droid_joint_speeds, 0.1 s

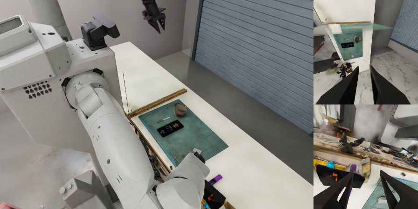R joints -29 -104 74 126 86 45 15, 248 -474 293, -1 1 -100, -27 96 1, 67. L joints 1 167 17 -117 -84 -11 -43, 479 92 801, 33 -24 -91, 94 -1 34, 29. Camera -111 -728 1214, 41 60 -68, 82 -57 0

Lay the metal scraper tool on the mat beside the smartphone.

[0.03, 0.18, 0.04, -0.17, 0.06, -0.05, 0.02, 0.59, 0.00, 0.00, 0.00, 0.00, 0.00, 0.00, 0.00, 0.67]
